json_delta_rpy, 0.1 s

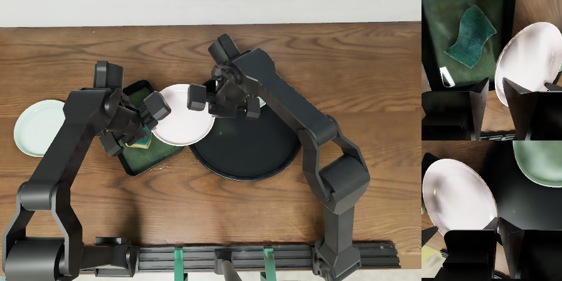R 371 28 107, 0 34 -94, -2 -94 -34, 0. L 321 198 117, 19 -29 -94, 51 -79 35, 23. Camera 63 34 781, 33 1 -95, 0 -100 0

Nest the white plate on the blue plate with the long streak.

{"left": {"position": {"x": 0.0, "y": -0.1, "z": -1.4}, "grip": 0.28}}
